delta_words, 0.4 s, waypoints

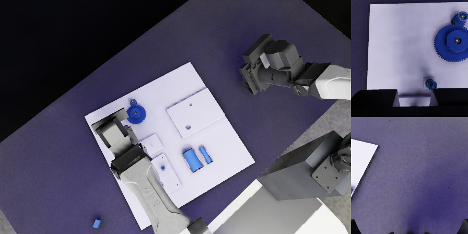R 230 847 386, -49 73 48, 70 0 72, 44. L -130 850 150, -23 89 39, 86 0 50, 7. Camera 880, 0 95 30, 100 0 0

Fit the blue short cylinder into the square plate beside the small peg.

R right 1 down 1 tipaway 0 close 44 L right 4 down 1 cw 1 close 7
